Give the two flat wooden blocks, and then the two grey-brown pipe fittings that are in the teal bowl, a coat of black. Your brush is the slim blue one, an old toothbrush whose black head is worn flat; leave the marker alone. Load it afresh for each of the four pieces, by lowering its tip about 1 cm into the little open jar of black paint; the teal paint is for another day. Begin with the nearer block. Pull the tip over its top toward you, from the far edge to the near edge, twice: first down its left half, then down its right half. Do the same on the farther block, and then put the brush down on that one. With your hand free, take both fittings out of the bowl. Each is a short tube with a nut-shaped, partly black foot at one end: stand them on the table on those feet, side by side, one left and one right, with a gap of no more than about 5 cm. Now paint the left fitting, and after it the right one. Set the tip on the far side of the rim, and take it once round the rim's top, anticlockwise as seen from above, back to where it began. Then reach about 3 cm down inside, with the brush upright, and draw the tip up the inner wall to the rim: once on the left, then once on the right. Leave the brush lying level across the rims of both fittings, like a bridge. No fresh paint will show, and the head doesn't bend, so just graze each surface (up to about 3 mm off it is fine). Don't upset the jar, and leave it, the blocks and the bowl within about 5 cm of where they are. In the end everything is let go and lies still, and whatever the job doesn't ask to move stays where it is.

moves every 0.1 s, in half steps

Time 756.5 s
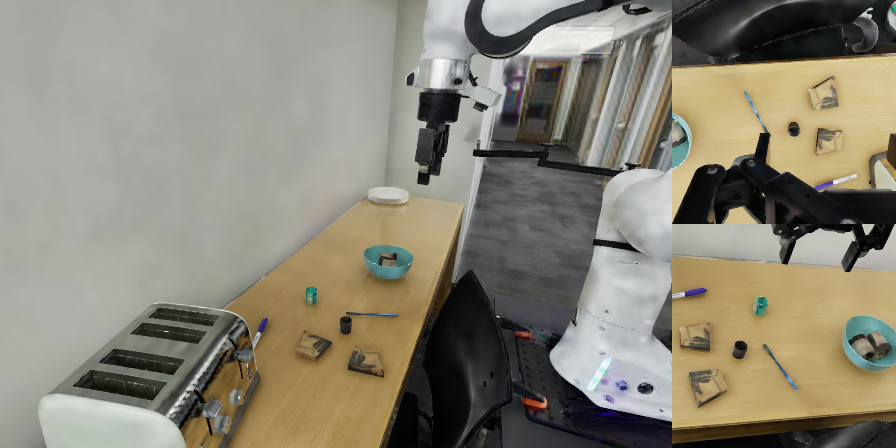C521 R545543423499600499454499411088e655464374

R497518506496516502460
R496536513490532502460
R492554520486546503460
R489562523483552503460
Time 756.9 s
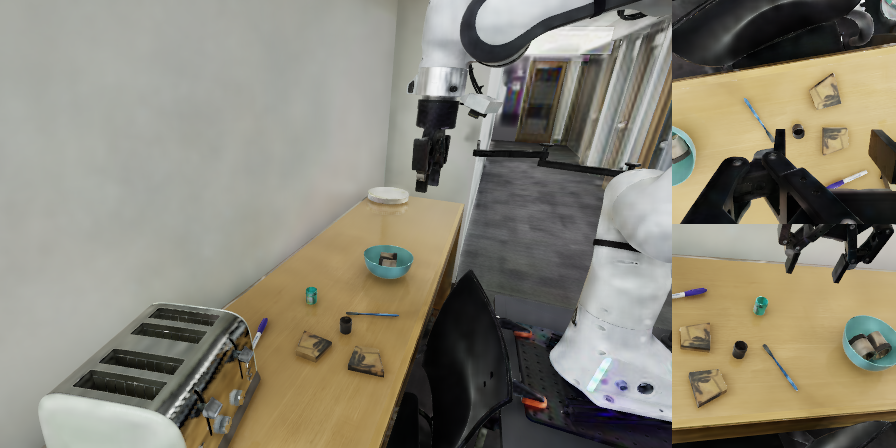C521 R545547425498600496443496418062e653463375

R488566524482556505460
R486564523482556505467
R486562523483556506476
R488562524483558506485
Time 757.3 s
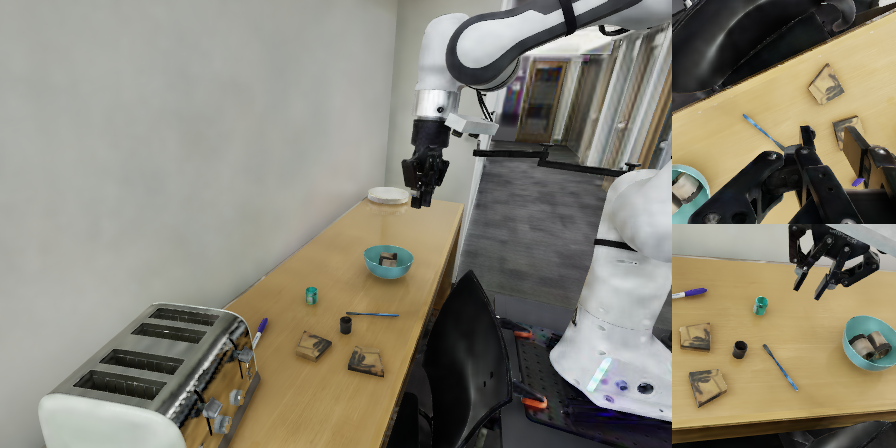C521 R544557428494599489424488436027e648462376

R488560524483558506494
R489560523482558505500
R488560524483558503500
R488560524483558503500
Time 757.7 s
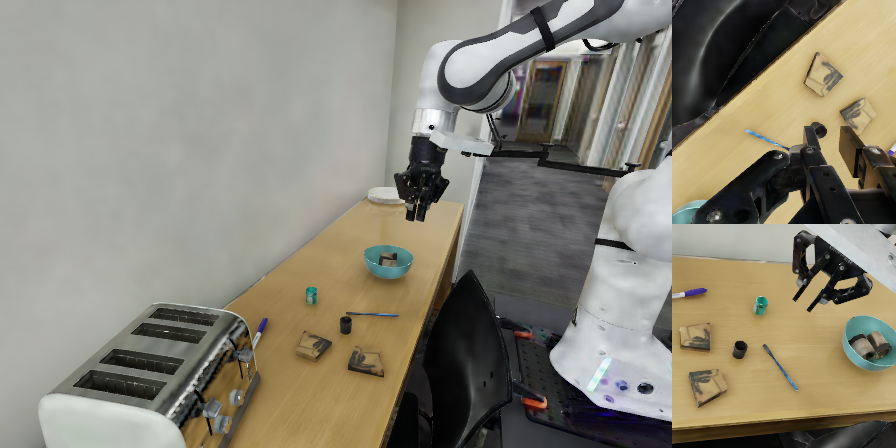C521 R542566431488598483410482460024e644460379

R486562526483558503500
R488562527482558505500
R488562527482558505500
R491562527483558503500
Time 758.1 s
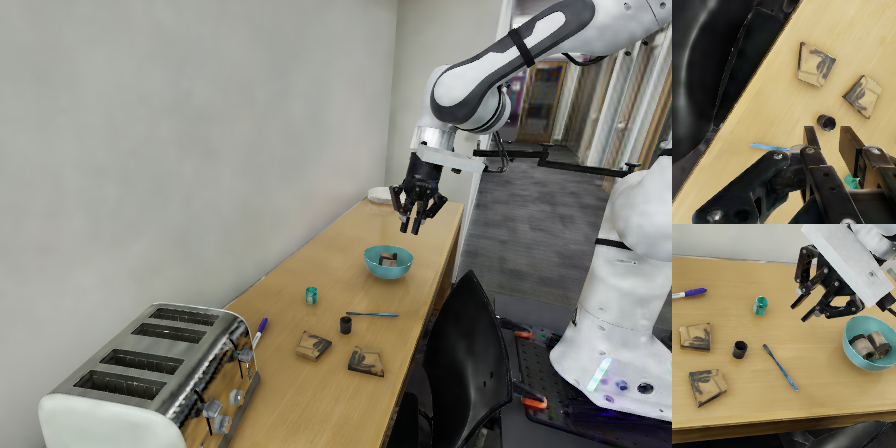C521 R540575435481596479403478487024e638459382

R491562527483558503500
R489562529483558503500
R489562529483558503500
R491562530483558503500
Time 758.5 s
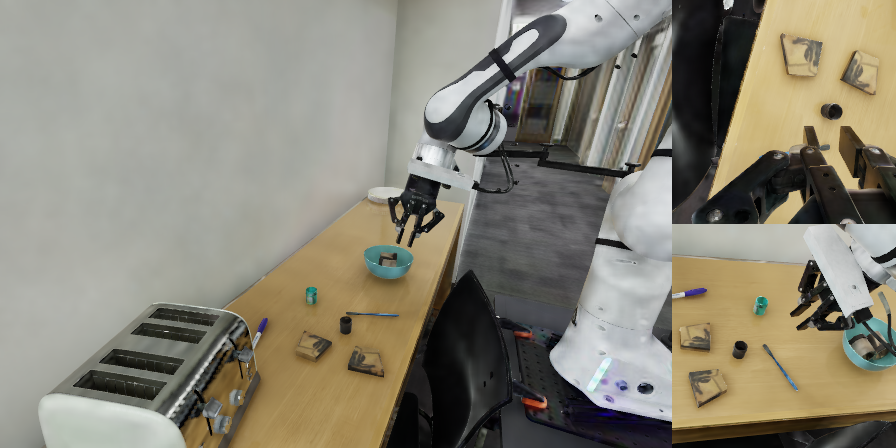C521 R539584438473594478404476515024e632459386

R491562530483558503500
R491562530482558502500
R489562531482558502500
R488562530482556502500
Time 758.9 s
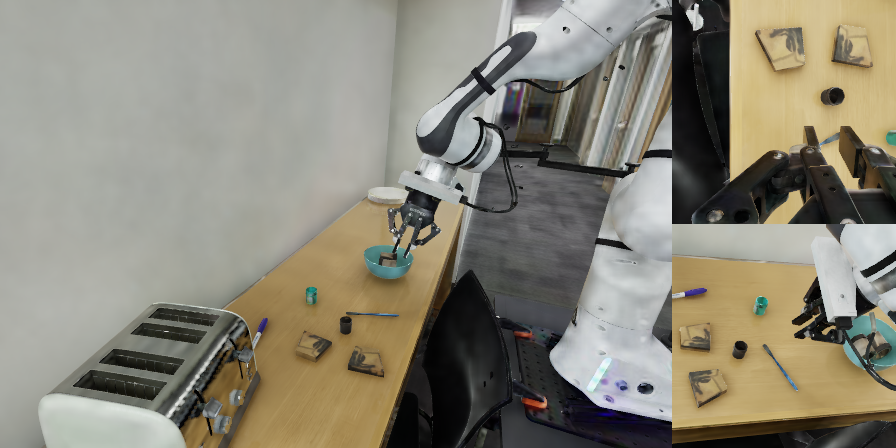C521 R538593442465591478413477543024e625459391

R487564531483556500500
R485564530484556502500
R482564533484556502500
R481562537484556502500
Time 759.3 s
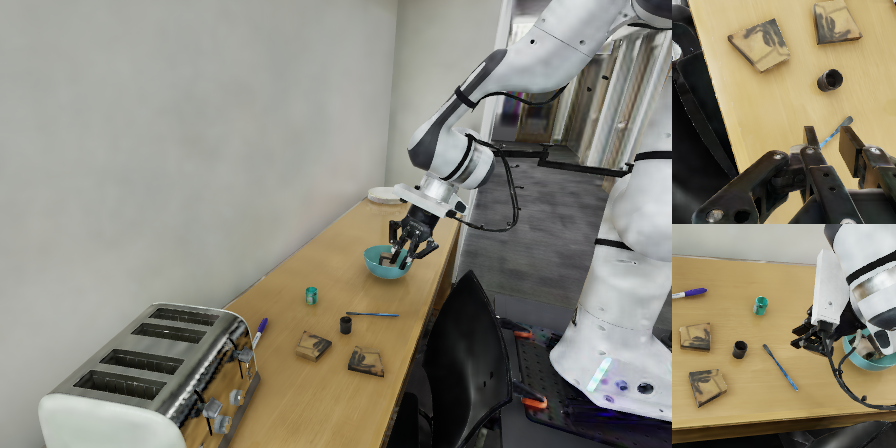C521 R537602445458589481429481567024e617460397

R480562542486554503500
R480564544486552503500
R481566546486552503500
R481566546486552503500
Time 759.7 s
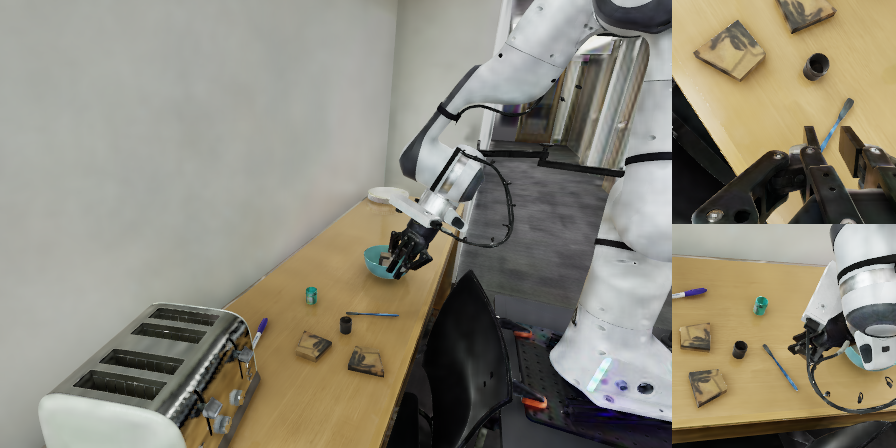C521 R536610448452587486450487586024e607463402

R483568547486552503500
R483568547489552503500
R484568548489552503500
R486568550489552503500
